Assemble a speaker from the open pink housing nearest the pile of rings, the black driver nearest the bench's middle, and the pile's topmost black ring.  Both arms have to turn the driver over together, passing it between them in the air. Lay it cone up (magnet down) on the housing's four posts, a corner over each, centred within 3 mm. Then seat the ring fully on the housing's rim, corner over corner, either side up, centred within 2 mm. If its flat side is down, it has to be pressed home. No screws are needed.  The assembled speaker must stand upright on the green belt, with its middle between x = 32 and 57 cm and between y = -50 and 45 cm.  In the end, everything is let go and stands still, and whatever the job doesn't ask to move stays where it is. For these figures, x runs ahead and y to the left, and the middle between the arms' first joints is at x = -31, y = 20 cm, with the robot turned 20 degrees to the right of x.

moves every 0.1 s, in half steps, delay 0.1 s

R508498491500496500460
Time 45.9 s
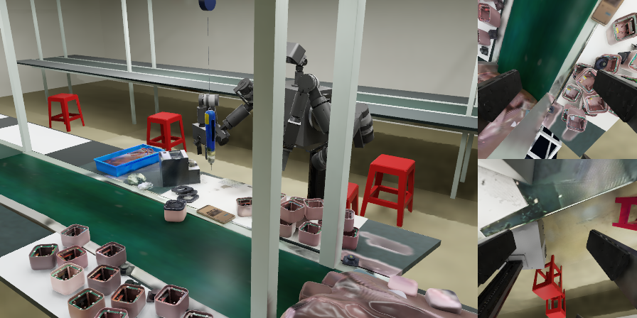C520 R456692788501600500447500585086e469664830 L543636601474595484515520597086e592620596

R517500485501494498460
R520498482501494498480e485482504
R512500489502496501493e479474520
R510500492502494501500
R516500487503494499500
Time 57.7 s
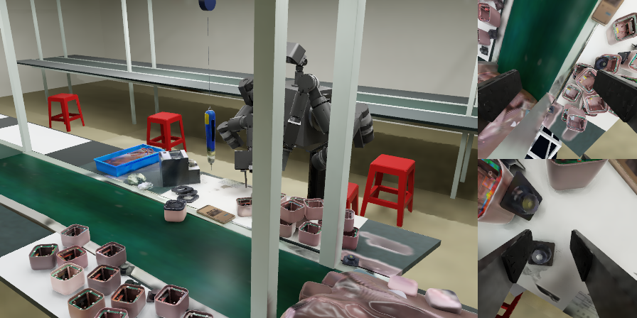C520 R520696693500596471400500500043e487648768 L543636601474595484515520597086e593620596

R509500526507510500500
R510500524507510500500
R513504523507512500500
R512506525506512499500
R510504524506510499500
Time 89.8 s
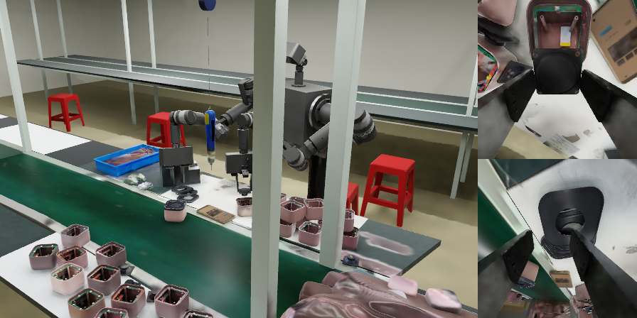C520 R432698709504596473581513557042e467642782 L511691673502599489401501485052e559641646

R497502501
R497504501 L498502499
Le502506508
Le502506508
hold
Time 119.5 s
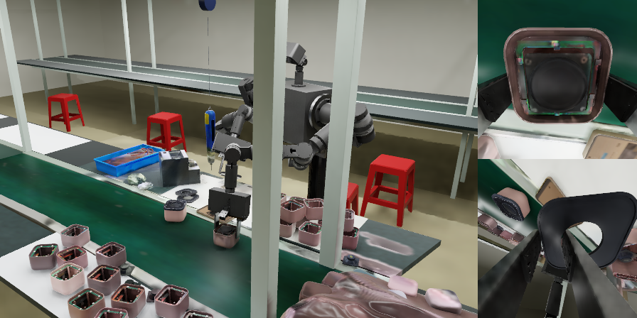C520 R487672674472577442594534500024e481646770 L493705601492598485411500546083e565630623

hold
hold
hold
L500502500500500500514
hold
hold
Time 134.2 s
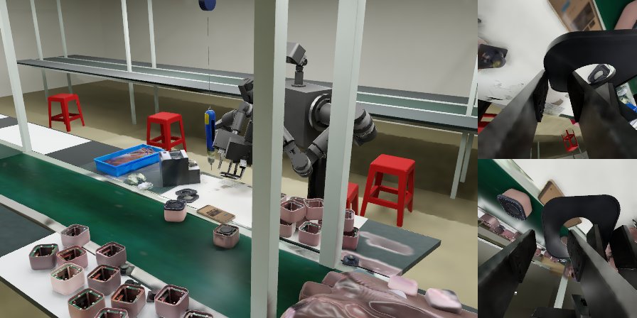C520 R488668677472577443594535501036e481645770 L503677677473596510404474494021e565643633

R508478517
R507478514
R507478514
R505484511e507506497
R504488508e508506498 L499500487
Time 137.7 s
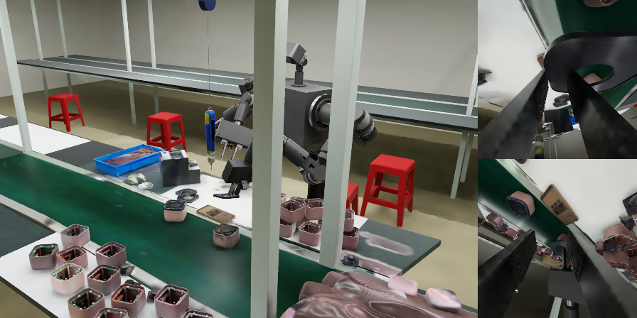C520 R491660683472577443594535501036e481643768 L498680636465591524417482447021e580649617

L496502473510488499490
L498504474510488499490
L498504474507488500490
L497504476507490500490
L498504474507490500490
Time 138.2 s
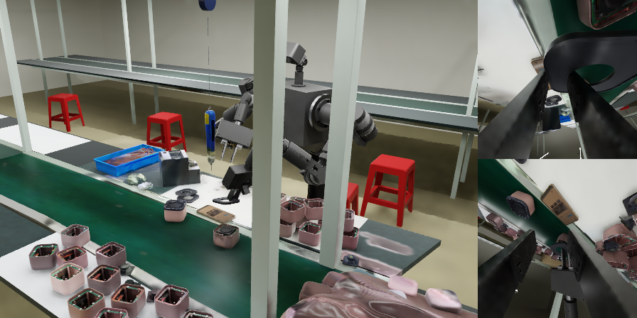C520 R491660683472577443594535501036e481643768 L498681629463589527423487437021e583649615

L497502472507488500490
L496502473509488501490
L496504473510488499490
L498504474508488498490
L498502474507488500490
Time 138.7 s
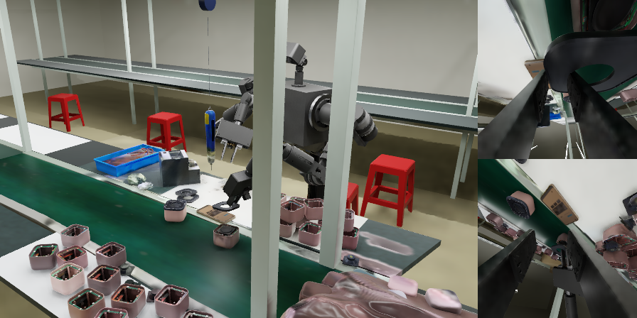C520 R491660683472577443594535501036e481643768 L497683622460587530431493428021e585650613

L495502475507488500490
L497502476507490500490
L497502479506490502490
L498502482504492501490
L500502483506492499490
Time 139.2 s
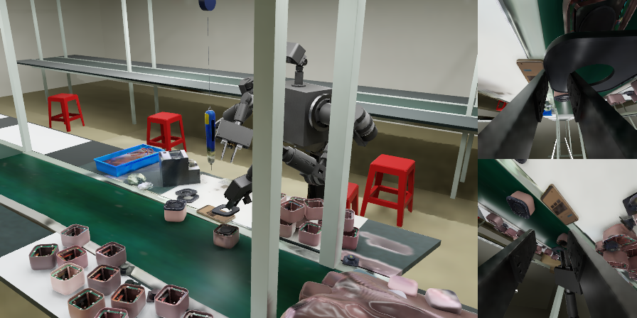C520 R491660683472577443594535501036e481643768 L496683616456584531438497421021e586649612

L498500489503494499490
L498504492503496499490
L498508492
L497508491502496501490
L498506492503496499490
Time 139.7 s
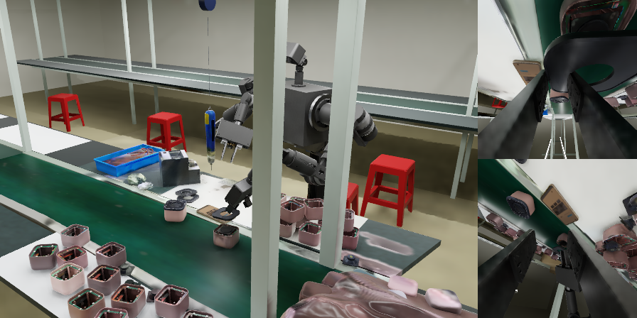C520 R491660683472577443594535501036e481643768 L496685613455584532442500418021e586649612

L498506492503496499490
L498506492
L500506493502498501490
L499504494
L501504496503498499490
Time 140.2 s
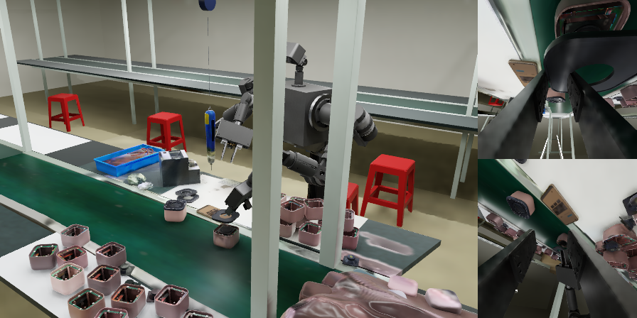C520 R491660683472577443594535501036e481643768 L495686611454583532445502417021e587649612

L501504496
L498502496500498500490
L498502499
L500504500
L500504500
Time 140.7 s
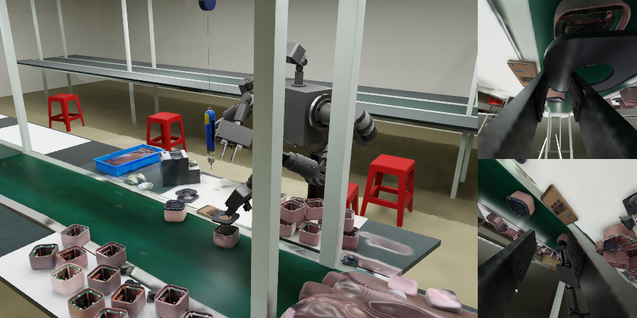C520 R491660683472577443594535501036e481643768 L495687610454583533446503416021e587649612

L500506500
L500506500
L500504500
L498504499
L498504499
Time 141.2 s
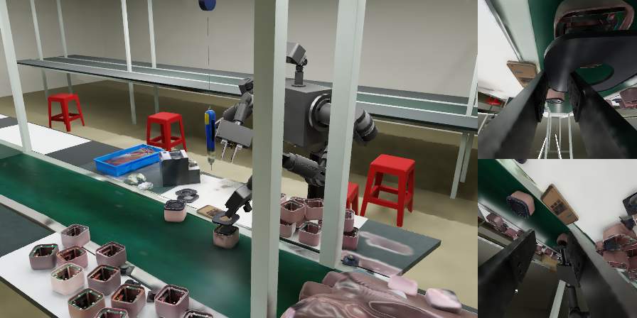C520 R491660683472577443594535501036e481643768 L495688610454583533446503416021e588650612

L500504500
L500504500
L501504498
hold
hold
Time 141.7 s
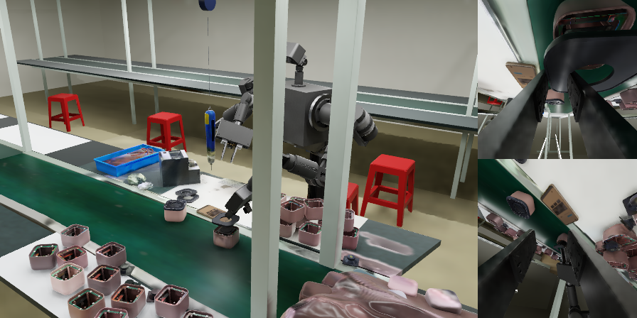C520 R491660683472577443594535501036e481643768 L495689610454583533446503416021e588650612

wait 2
L500504500
L499510497500498500490
L499510497
L499510497
L498510499500498500490
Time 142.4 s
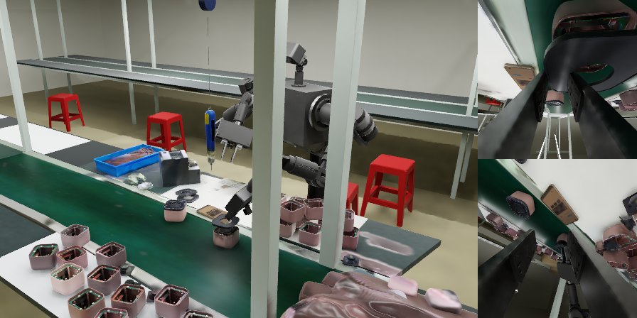C520 R491660683472577443594535501036e481643768 L495691610454583532446503416021e588651612

L500508500
L501506498
L501506498500498500490
L500506500
L500506500
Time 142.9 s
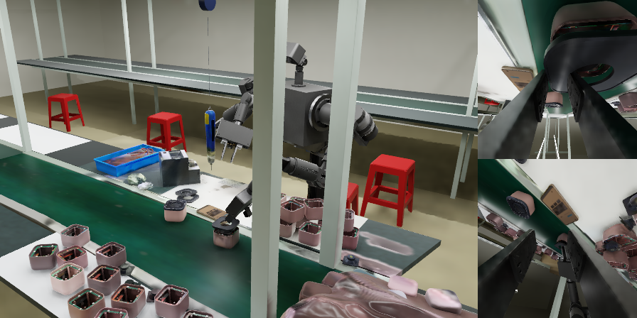C520 R491660683472577443594535501036e481643768 L495693609453583531447503415021e589652613

L499506497
L499504497
L500504500
L500504500
L500504500
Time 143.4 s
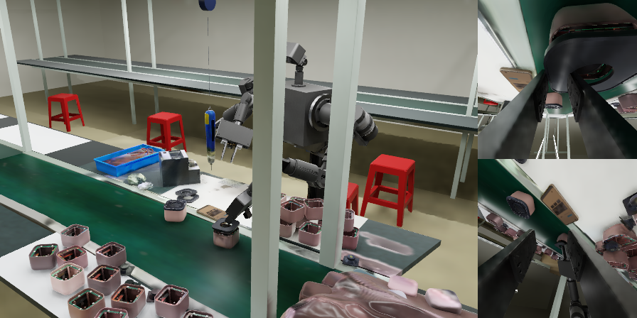C520 R491660683472577443594535501036e481643768 L495694609453583531448503415021e589653613

L500504500
L500506500
L500506500
hold
L500502500
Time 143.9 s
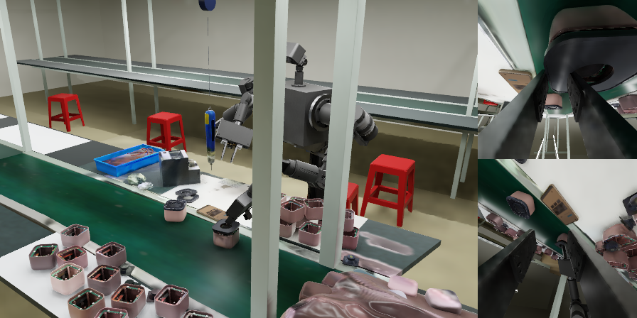C520 R491660683472577443594535501036e481643768 L495695609453583531448503415021e589653613

L500504500
hold
hold
hold
hold
L500500500499498502514
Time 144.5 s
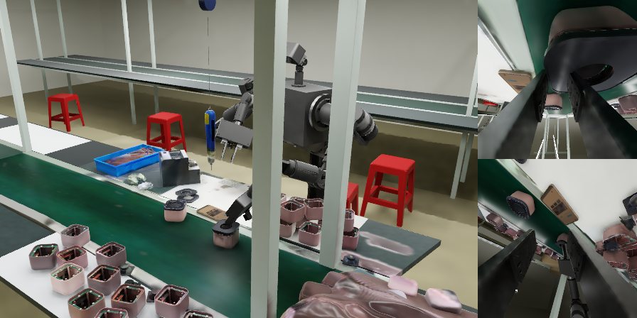C520 R491660683472577443594535501036e481643768 L495696609453583531448503415021e589653613

L500500500499498502513
hold
hold
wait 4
L500490500
L501482498
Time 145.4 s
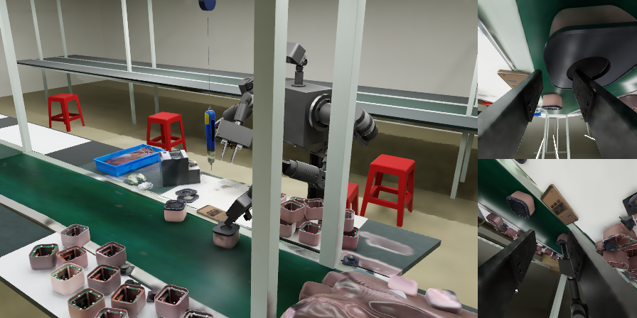C520 R491660683472577443594535501036e481643768 L495696609452582531448502414034e590654613

L504464498
L507446497
L509434494
L510428492
L506448494
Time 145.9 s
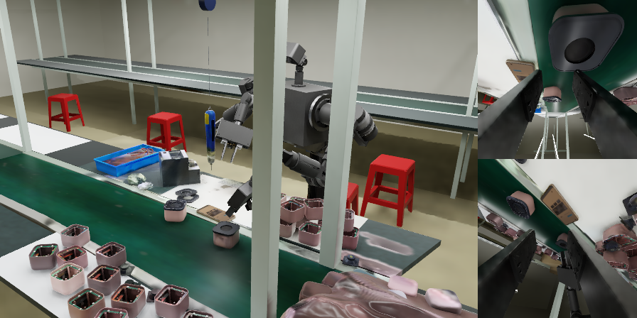C520 R491660683472577443594535501036e481643768 L497683608452582530449502414034e589650611

L502470497
L501488498
hold
hold
hold
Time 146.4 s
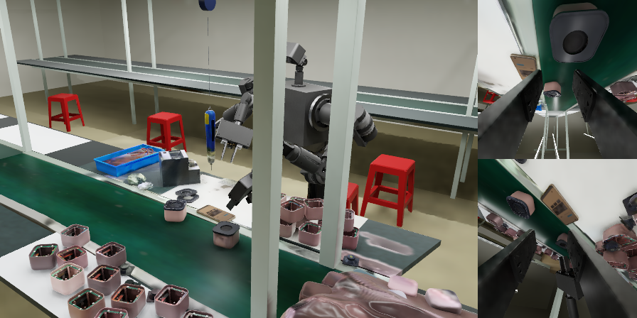C520 R491660683472577443594535501036e481643768 L497677607452582530449502414034e588647609

hold
hold
hold
hold
hold
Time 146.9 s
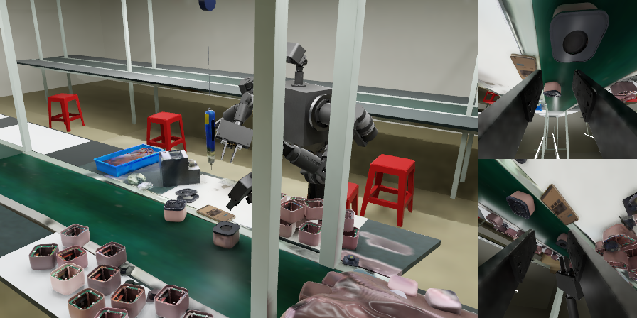C520 R491660683472577443594535501036e481643768 L497677607452582530449502414034e588647609

hold
hold
hold
hold
hold
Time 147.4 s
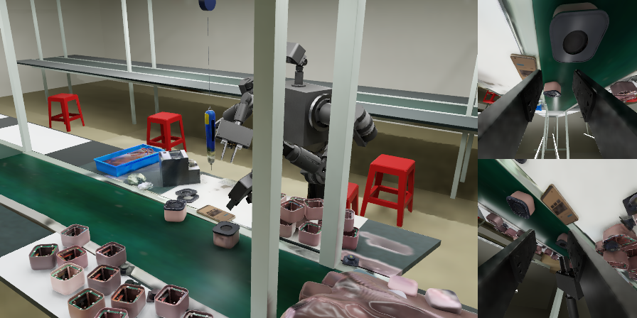C520 R491660683472577443594535501036e481643768 L497677607452582530449502414034e588647609

done
